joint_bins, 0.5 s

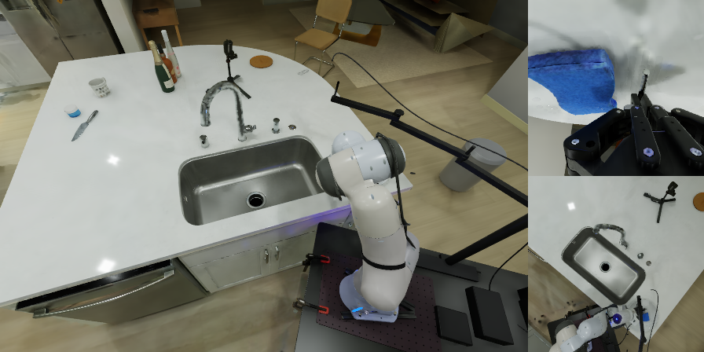R joints -21 32 -53 -141 15 195 29, 610 76 29, 64 -21 -74, 30 95 -1, 7. Camera -308 298 978, 58 17 -80, 27 -96 0

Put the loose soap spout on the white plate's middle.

117 132 139 129 127 134 130 1
